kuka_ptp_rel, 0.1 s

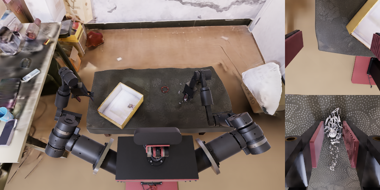R joints -70 88 111 -91 12 109 62, 490 -316 26, 1 0 -100, -83 -56 0, 25. L joints 50 71 -97 -112 -48 142 -50, 383 467 245, 2 -2 -100, 4 -100 2, 86. Camera -170 39 1327, 48 2 -88, -1 -100 -2

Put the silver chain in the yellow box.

R: PTP_REL {A1 0.08, A2 0.00, A3 -0.01, A4 -0.03, A5 -0.01, A6 0.08, A7 0.02}
R: GRIP(18.1)
